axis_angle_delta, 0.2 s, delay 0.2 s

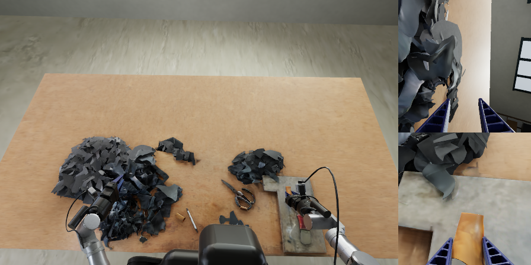R 421 -433 56, 69 16 -71, 16 -99 -6, 33. L 416 466 185, 90 -16 -41, 40 -7 91, 33. Camera 64 44 1333, 49 3 -87, 5 -100 0

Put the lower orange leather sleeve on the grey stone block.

right position: 0.0 0.1 -1.8; rotation: 0.90 0.44 0.06 0.3; gripper: 2.6
left position: 0.0 0.0 0.0; rotation: 0.94 0.16 -0.30 0.1; gripper: 3.4
